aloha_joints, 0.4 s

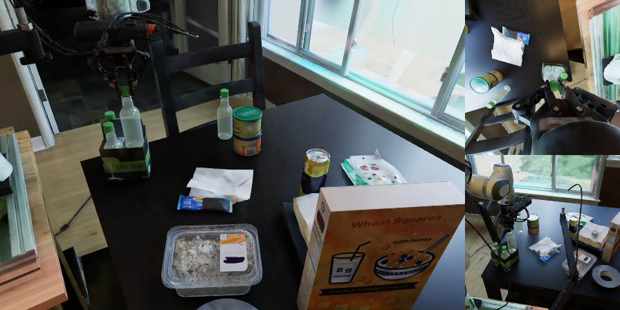R joints -1 -22 -21 -150 -11 128 -83, 370 -152 257, -1 -1 -100, -94 35 1, 26. Camera 197 -922 602, 43 69 -58, 85 -52 0
[-0.017, -0.390, -0.363, -2.612, -0.184, 2.232, -1.451, 0.29]

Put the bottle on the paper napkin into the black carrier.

[0.009, -0.224, -0.419, -2.719, -0.151, 2.511, -1.479, 0.00]
